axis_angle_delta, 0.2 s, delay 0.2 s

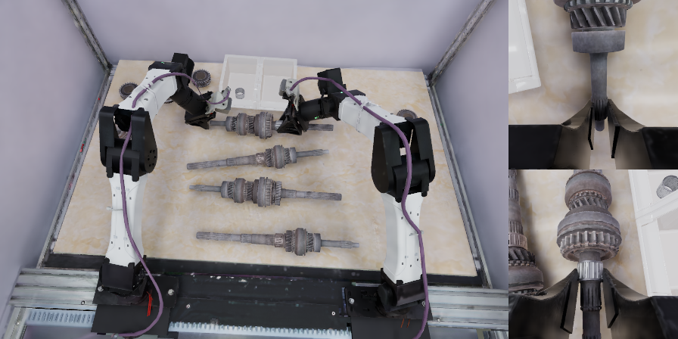R 485 -42 55, 9 87 -48, 99 -11 -1, 31. L 504 187 23, 5 -54 -84, -99 5 -10, 17. Camera -81 16 840, 46 2 -89, 4 -100 0

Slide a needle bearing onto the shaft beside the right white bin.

right position: 0.4 1.7 -0.2; rotation: 0.52 -0.44 0.73 2.2; gripper: 2.0
left position: -0.2 -0.3 0.3; rotation: 0.27 -0.10 0.96 0.3; gripper: 0.0
